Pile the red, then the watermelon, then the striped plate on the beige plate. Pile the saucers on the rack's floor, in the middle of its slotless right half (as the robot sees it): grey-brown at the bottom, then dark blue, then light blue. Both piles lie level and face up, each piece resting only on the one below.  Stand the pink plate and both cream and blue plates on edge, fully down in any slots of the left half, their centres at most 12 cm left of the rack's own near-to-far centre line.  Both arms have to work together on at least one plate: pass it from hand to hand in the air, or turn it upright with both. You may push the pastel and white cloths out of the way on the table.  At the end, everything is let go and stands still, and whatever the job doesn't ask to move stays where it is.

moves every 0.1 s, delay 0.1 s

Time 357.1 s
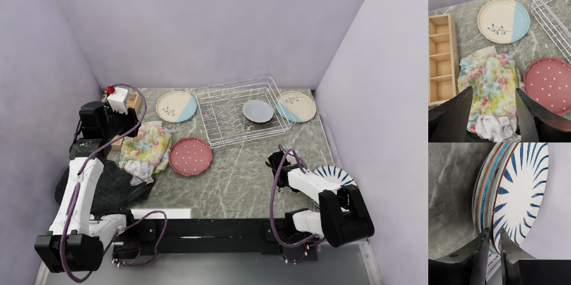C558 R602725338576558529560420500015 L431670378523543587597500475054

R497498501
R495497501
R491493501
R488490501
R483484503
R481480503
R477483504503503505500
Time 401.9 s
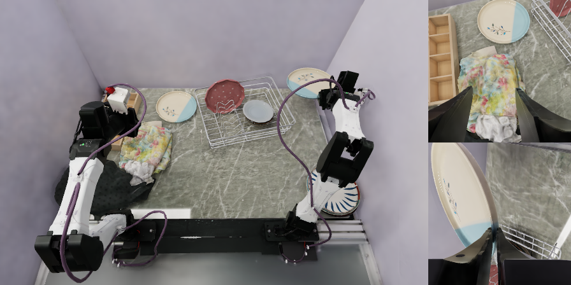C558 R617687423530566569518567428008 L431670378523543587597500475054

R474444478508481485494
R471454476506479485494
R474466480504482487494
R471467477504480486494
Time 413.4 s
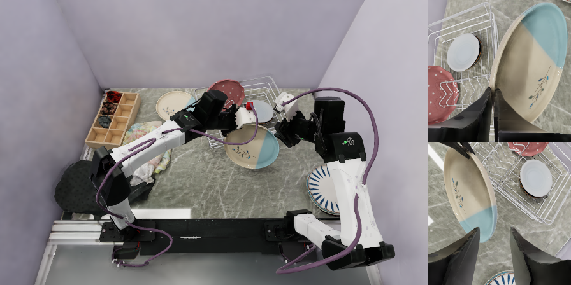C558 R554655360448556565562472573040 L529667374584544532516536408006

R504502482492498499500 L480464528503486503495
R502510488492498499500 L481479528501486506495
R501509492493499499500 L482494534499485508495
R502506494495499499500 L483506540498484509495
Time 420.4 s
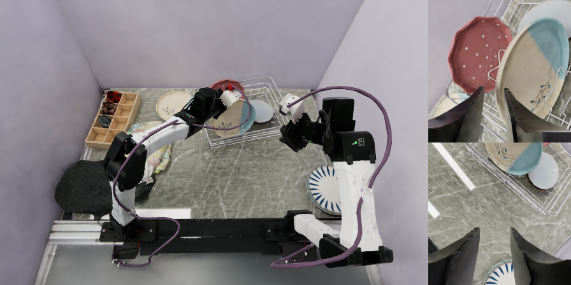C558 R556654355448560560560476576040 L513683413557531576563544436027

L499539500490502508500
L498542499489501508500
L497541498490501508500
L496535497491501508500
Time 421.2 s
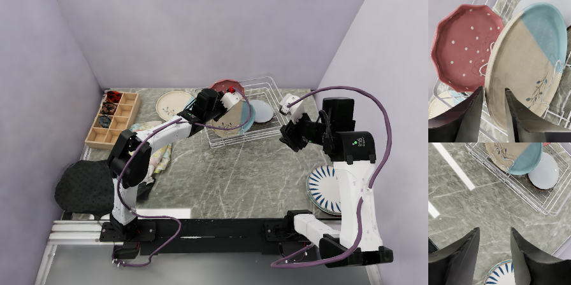C558 R556654355448560560560476576040 L513691413556540573560542431028

L500498500
L500497500
L500497500
L500497500
L500497500
L500497500
L500497500
L500497500
L500497500
L500494498
L499492496
L497488492
L496484488
L494477482
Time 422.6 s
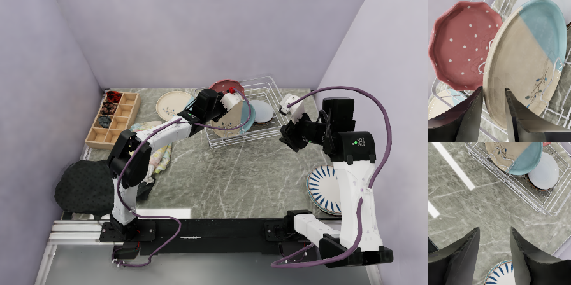C558 R556654355448560560560476576040 L513691412556540572559542431028

L493473476
L481481480497497498500
L471492485493494496500
L460507493488491494500
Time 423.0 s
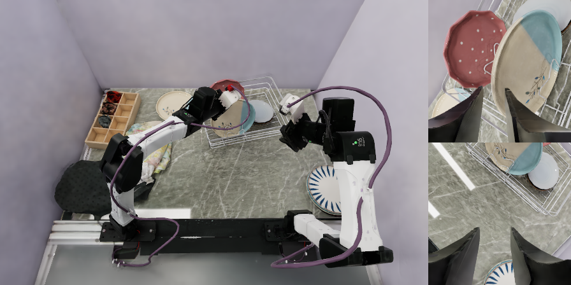C558 R556654355448560560560476576040 L511683408557538573560542432028

L452517501484488493500
L453518504484488492500
L457519505484490491500
L462519504485491489500
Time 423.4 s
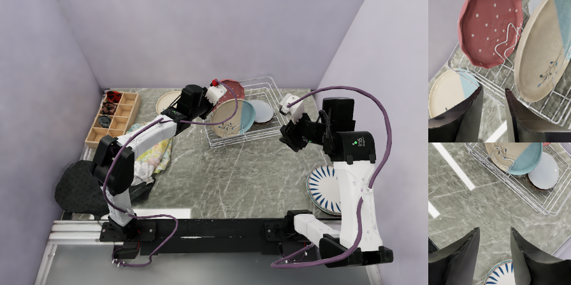C558 R556654355448560560560476576040 L497686411549542576570533437028

L465518504485492489500
L464519506485491488500
L465520508485491488500
L467523508485492489500
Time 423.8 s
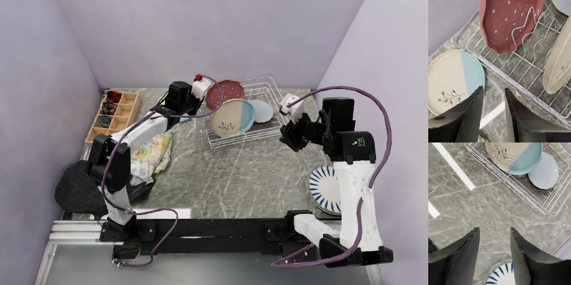C558 R556654355448560560560476576040 L485690416544546577579520442028

L467527510484491489500
L468532512483491489500
L471533512482492489500
L470531514483491488500
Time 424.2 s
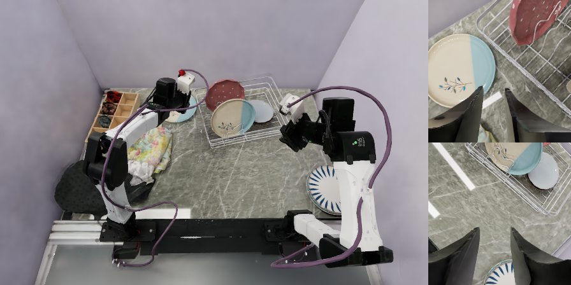C558 R556654355448560560560476576040 L473694421540550577587507450028

L470526515484491488500
L472522515485491488500
L471523515485491488500
L471525515484491487500
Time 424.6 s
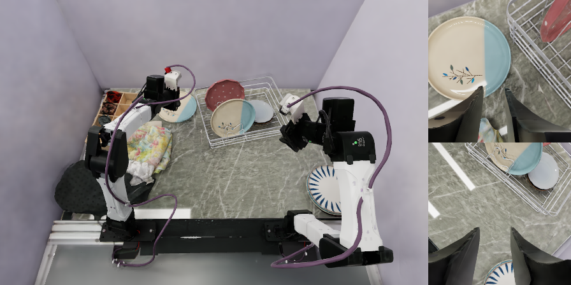C558 R556654355448560560560476576040 L462700427536556575592494461028

L473526512484491488500
L471527513484491487500
L470527512484490487500
L471526511484491487500
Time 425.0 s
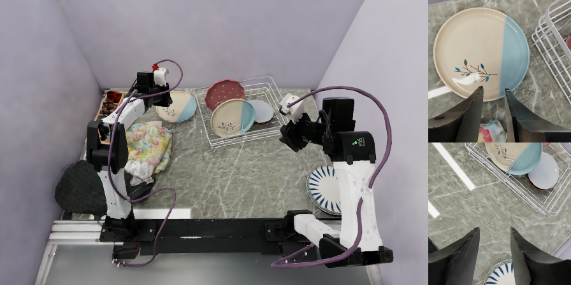C558 R556654355448560560560476576040 L451705434533560573594482472028

L469527512484490487500
L469527511483490487500
L472527510484491487500
L471528508483490486500
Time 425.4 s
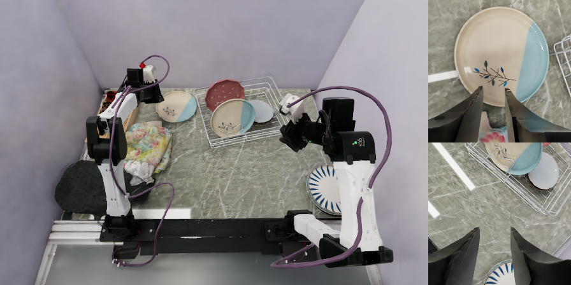C558 R556654355448560560560476576040 L440710440530564570595472486028

L470530507483490486500
L472528506483490486500
L474528504484491487500
L478526500485492487500
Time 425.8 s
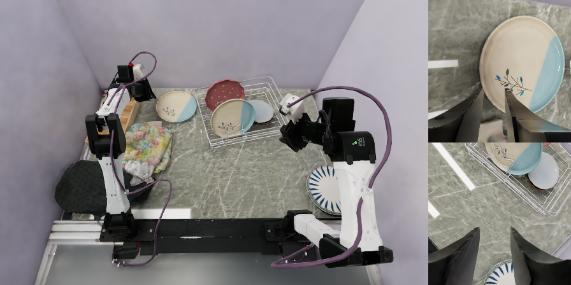C558 R556654355448560560560476576040 L428716447528568567593463499028

L487522496487495489500
L499522493489497491500
L509522492492499493500
L514522492493500494500
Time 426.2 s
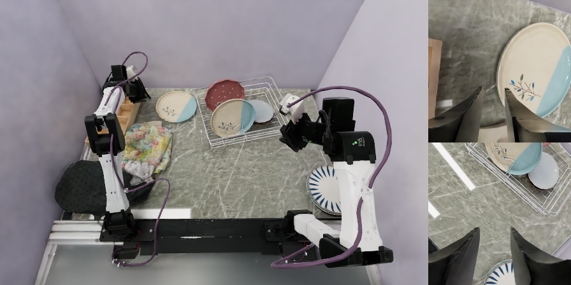C558 R556654355448560560560476576040 L422720448527572564590458509028

L515522493494501495500
L515524493495501495500
L514525494495501496500
L513526494495501496500
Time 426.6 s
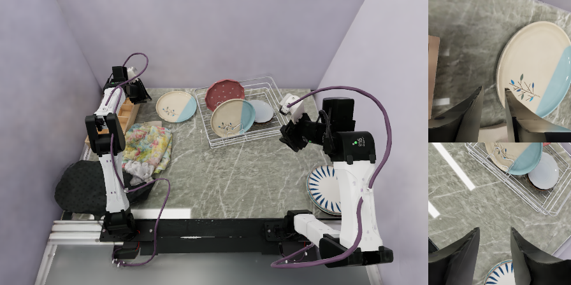C558 R556654355448560560560476576040 L423722448528572563589457510028

L513523496496501496500
L512523496496501496500
L511523495496501496500
L510521495495501496500
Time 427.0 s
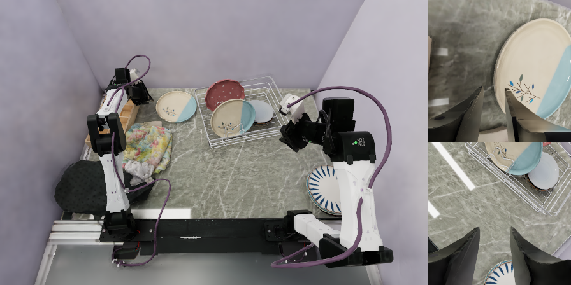C558 R556654355448560560560476576040 L425724448529572563589456509028

L508519494495501497500
L508517494495501497500
L508516494496501497500
L508515494496501497500
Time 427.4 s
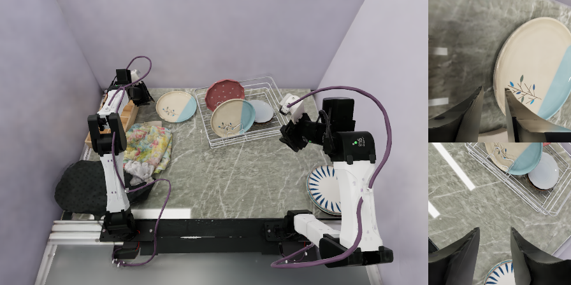C558 R556654355448560560560476576040 L426725448529572563589456510028

L507514495496501497500
L506512496497501497500
L504507497498500498500
L503501498
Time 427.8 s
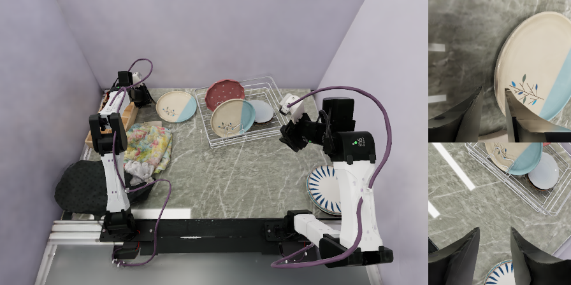C558 R556654355448560560560476576040 L427729447530574560588455511028

L501497500
L500495501
L499496501
L499496501
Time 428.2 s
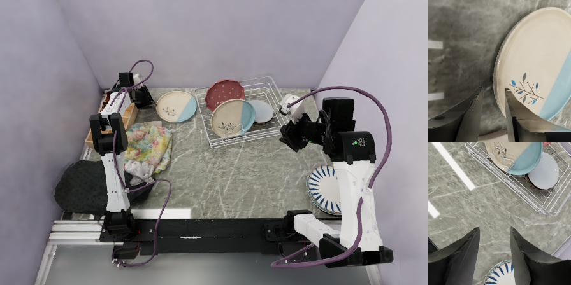C558 R556654355448560560560476576040 L428730446531574560588454511028

L499496501
L499496501
L499496501
L499496500
L499496500
L501496500
L502495501
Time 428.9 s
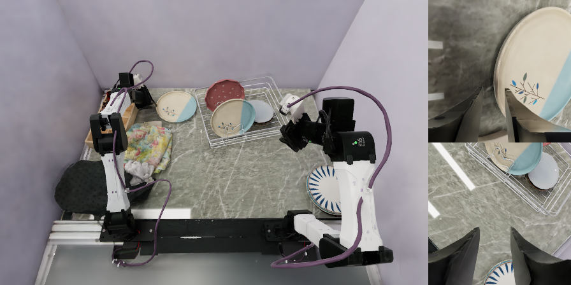C558 R556654355448560560560476576040 L428731446531574560588454511028

L504499502
L505503502
L505505502
L505506502
L505507502
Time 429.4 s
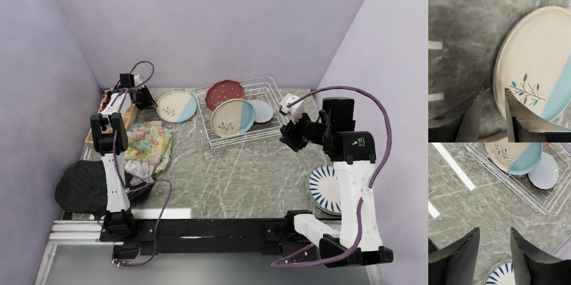C558 R556654355448560560560476576040 L429731446531574560588454511028

L504508502
L503510501
L503510502
L502509502
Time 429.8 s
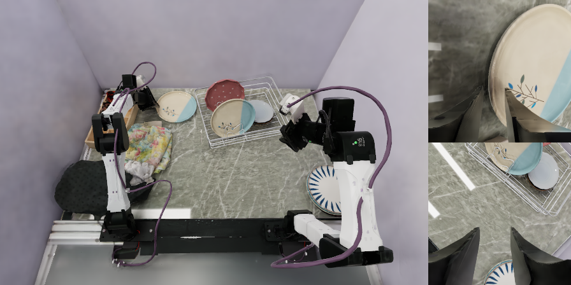C558 R556654355448560560560476576040 L431732447532573560588453510028

L500508501
L498509500
L498509500
L498508500
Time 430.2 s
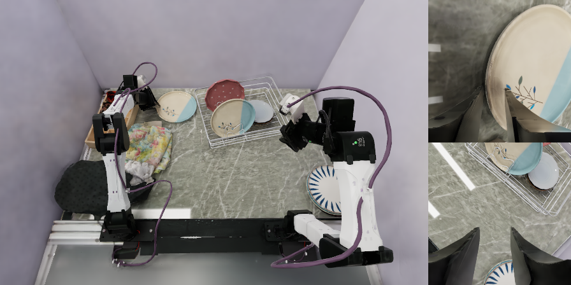C558 R556654355448560560560476576040 L432733447532572561588453509028

L498508500499499502489
L498508500499499502489
L498507500499499502492
L498507500
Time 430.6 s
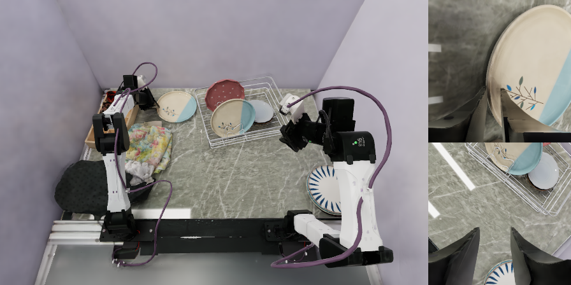C558 R556654355448560560560476576040 L431733447532572561588453510018

L499507499
L499506499
L500504499499500500494
L500501500500501500494
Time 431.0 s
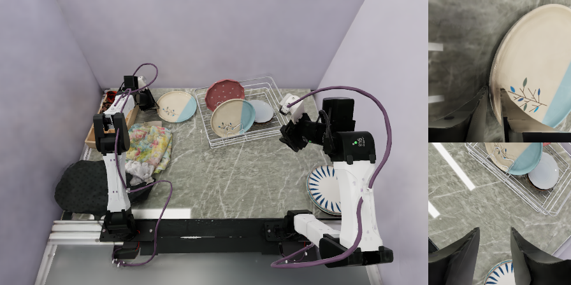C558 R556654355448560560560476576040 L431734447530573561588454511017

hold
hold
hold
hold
L500498500500500500488
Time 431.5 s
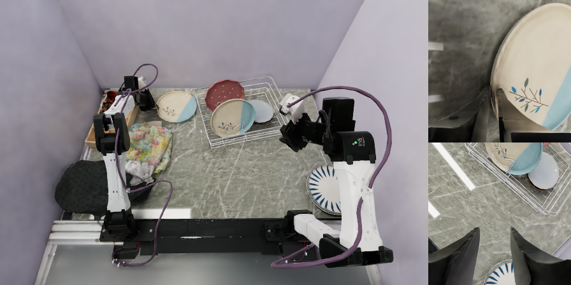C558 R556654355448560560560476576040 L431735447530574560588455511012

L500498500500500500488
L500499500500500500493
L500499500500500500493
L500499500500500500493
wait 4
L500493500
L500487500
L501474498
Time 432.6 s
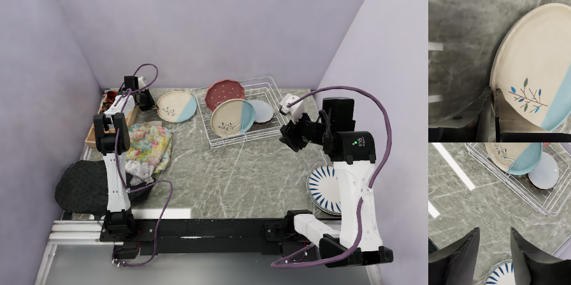C558 R556654355448560560560476576040 L431735447531574560588454511008

L501461498
L502445496
L504430495503501500493
L496425501506501500494
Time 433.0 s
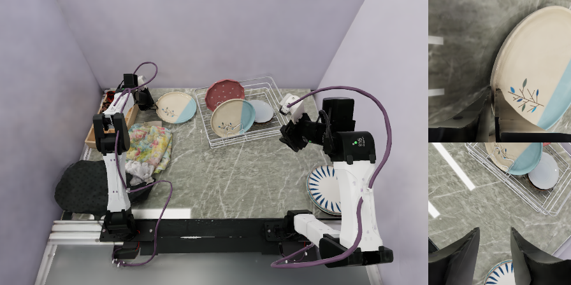C558 R556654355448560560560476576040 L431732445530577557588455514007

L489421508510501500494
L490428511512501499494
L484419510516502498494
L478413504517503499494
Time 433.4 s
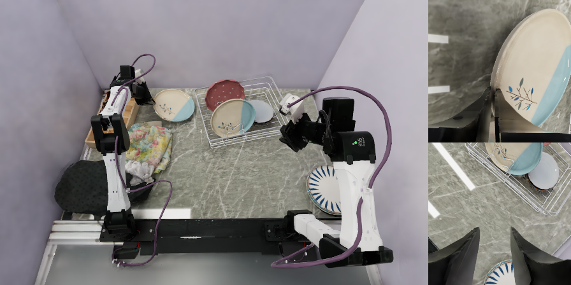C558 R556654355448560560560476576040 L429723446528578556590458512007

L483419502515503498494
L491422504516503497494
L500428506516503496494
L507415495519506497494
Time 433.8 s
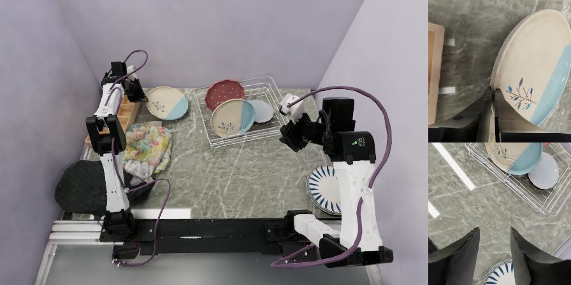C558 R556654355448560560560476576040 L422718445526578557591461512007

L509417495518506496494
L509419497518505496494
L508424505518504495494
L507419496520506496493
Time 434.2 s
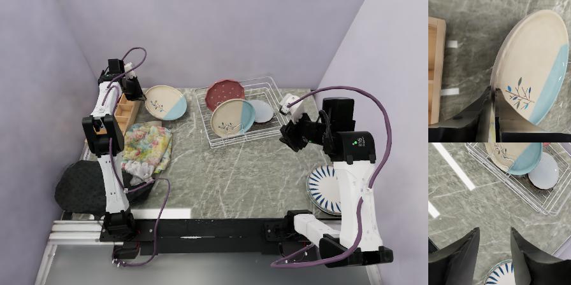C558 R556654355448560560560476576040 L421711442525577559592463508008

L507428496518506495493
L507429497518506495493
L511411491522508497493
L511420493520507496493
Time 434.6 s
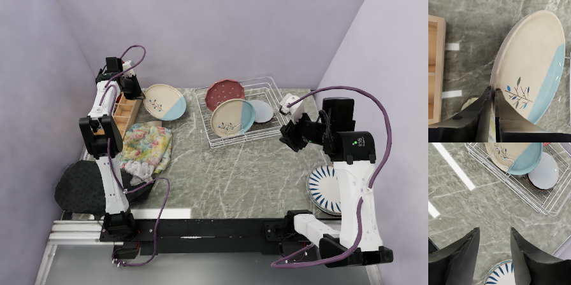C558 R556654355448560560560476576040 L422707440526576560593464505008

L510427494518506496493
L514416489521508497493
L513428491519507496493
L522417482521510498493
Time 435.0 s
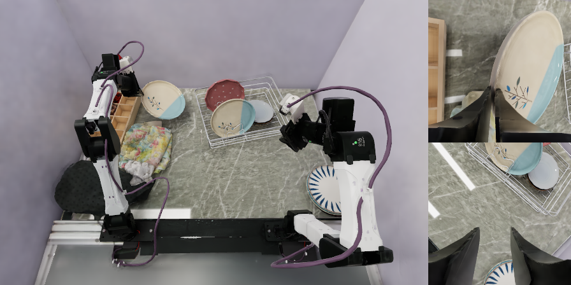C558 R556654355448560560560476576040 L422699437526573563594466501008

L521421489521509497493
L520429494519508497493
L526422489521509498493
L524434491519508497493
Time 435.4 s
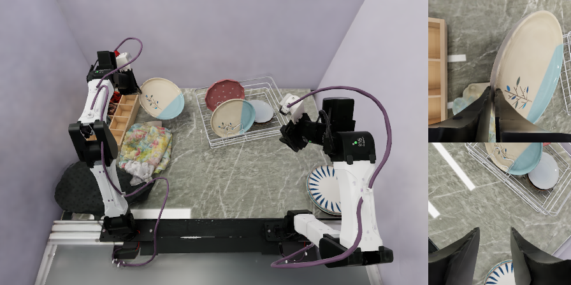C558 R556654355448560560560476576040 L423690433526570566595469495008

L536423485521511500493
L530425491521509499493
L523432495519507498493
L527427491520508500493
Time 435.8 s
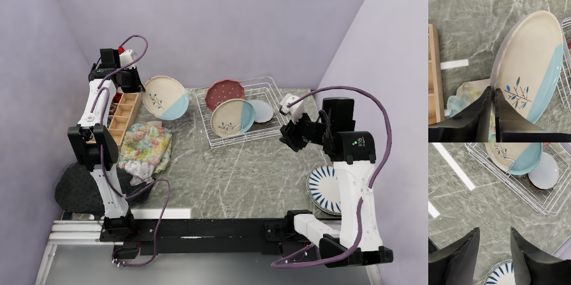C558 R556654355448560560560476576040 L430683429529567568595472487008

L537421489522509503493
L533425490521508502493
L525428492520506500493
L530420491522507501493
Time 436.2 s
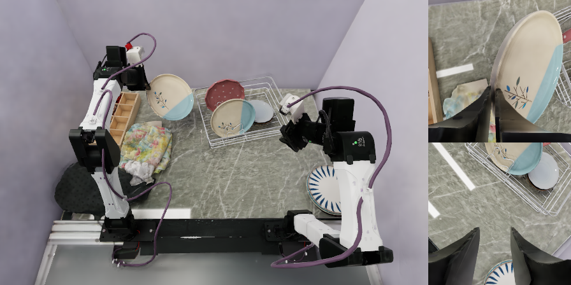C558 R556654355448560560560476576040 L438678427532565569595477478008

L519427494520504500493
L530419493523506504493
L525424493522505502493
L520430493520504500493
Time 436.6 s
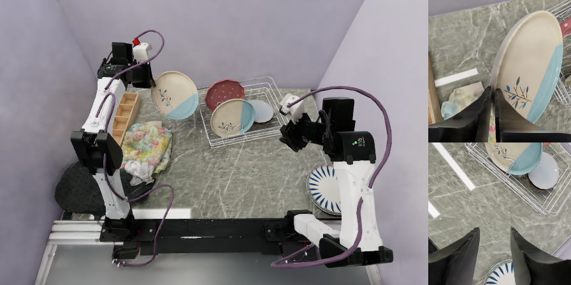C558 R556654355448560560560476576040 L444672426532563570594483472008

L528424491522505501493
L518429493520503500493
L531419492524505504493
L526426493522505501493
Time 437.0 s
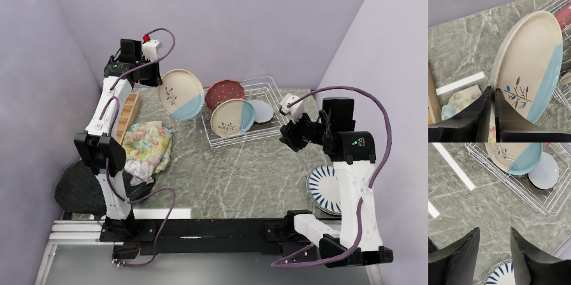C558 R556654355448560560560476576040 L451667425533562571593490465008

L538424490524507504493
L539429488523508505493
L540429487524508507493
L535432489524507506493
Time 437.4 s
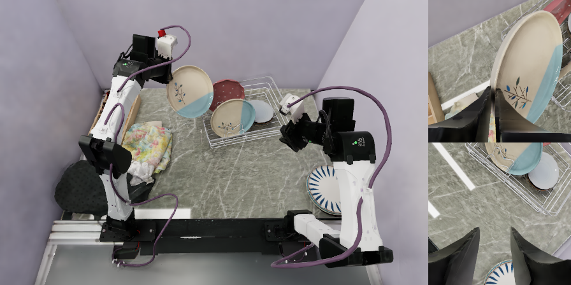C558 R556654355448560560560476576040 L464658421536557574589502455008

L534439488523507507493
L535445487522507507493
L528450489521506506493
L529452489522506507493
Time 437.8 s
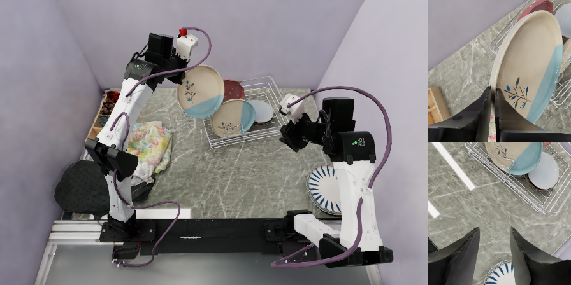C558 R556654355448560560560476576040 L477651416539554575582517445008

L531452488523507507493
L525452491522506505493
L528454491523507505493
L532456491524508505493
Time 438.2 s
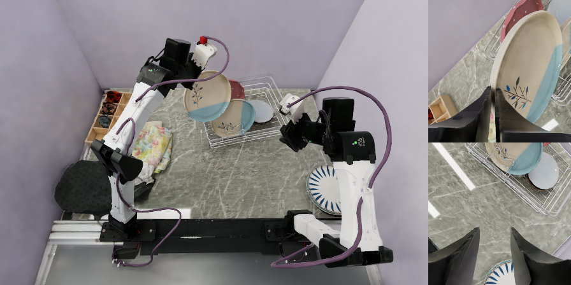C558 R556654355448560560560476576040 L487650411540554574572532438008

L527457494523507502493
L529460497523507502493
L531458500524508502493
L528455503524506500493
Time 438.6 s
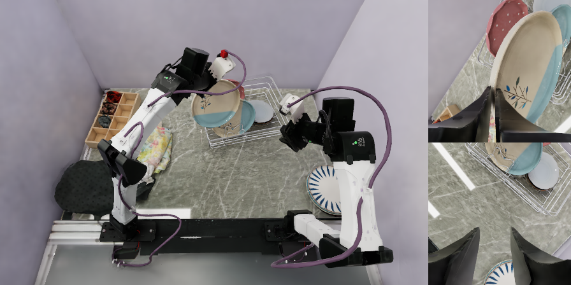C558 R556654355448560560560476576040 L498653406543555572559544432008

L533461507524507500493
L537471511522508500493
L540478513521508501493
L538481516519508500493
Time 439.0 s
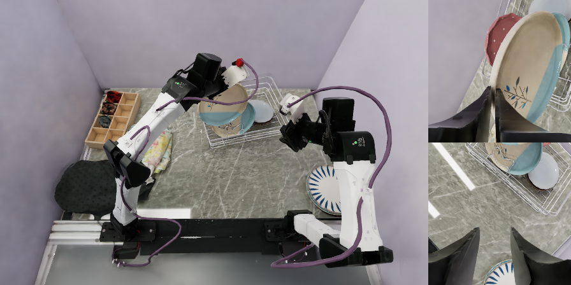C558 R556654355448560560560476576040 L508653404547551572546556431008

L532478517518506499493
L524469516518504496493
L514462512518502492493
L508456509518500489493
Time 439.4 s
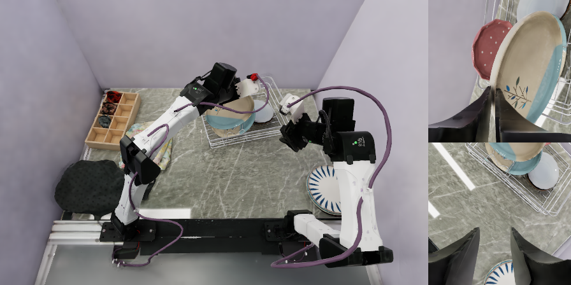C558 R556654355448560560560476576040 L517664406548555568533561428008

L504454507518499487493
L501451504516498487493
L499443502517498486493
L498434502518498485493
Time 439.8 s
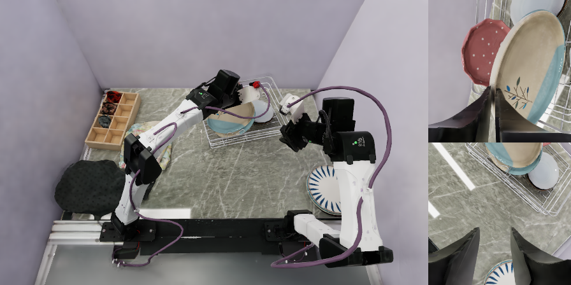C558 R556654355448560560560476576040 L519672407547557567530561427008

L499433501519498484493
L498435501518498485493
L498437501518498485493
L498435502517497485493
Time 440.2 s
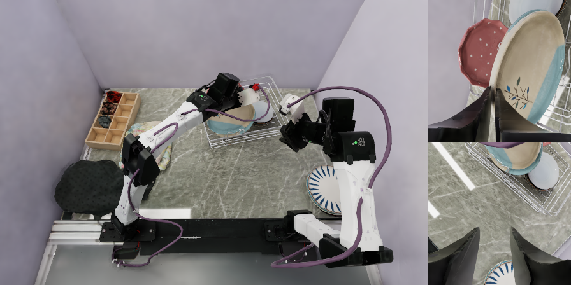C558 R556654355448560560560476576040 L520674407548556567530562427008

L497433502517497485493
L497431503517497485493
L497431502517497485493
L497431503517497486493
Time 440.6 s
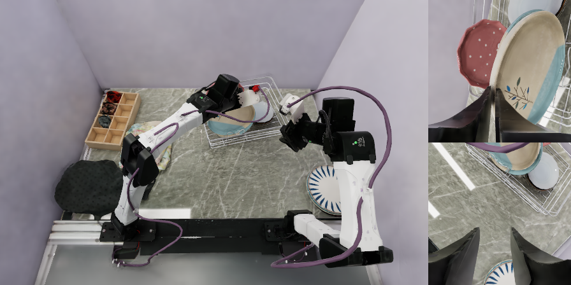C558 R556654355448560560560476576040 L520674407548555568530562428008

L496431502517497486493
L497433503516497486493
L498440503514498487493
L500454504511499489493
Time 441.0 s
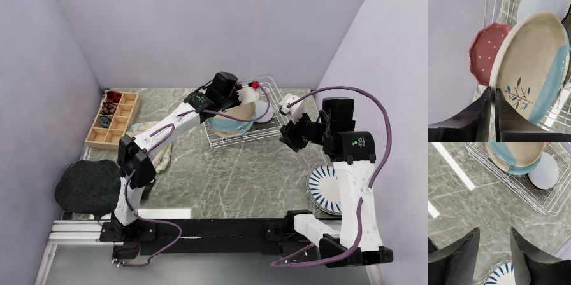C558 R556654355448560560560476576040 L519666406550549572534565432008

L503472504508500492493
L505489505504500496493
L505500504
L504505503
